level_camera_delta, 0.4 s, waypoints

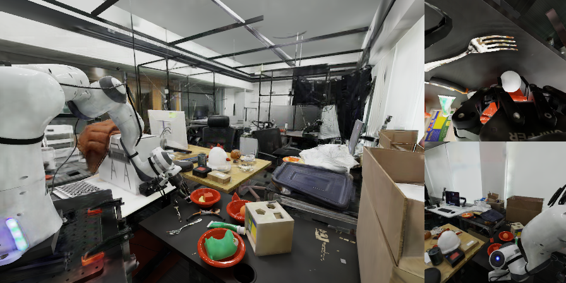R -135 522 911, 55 83 -8, 7 5 100, 38. Camera 548, 0 20 98, 100 0 0

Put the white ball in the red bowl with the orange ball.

R461466490499499500462
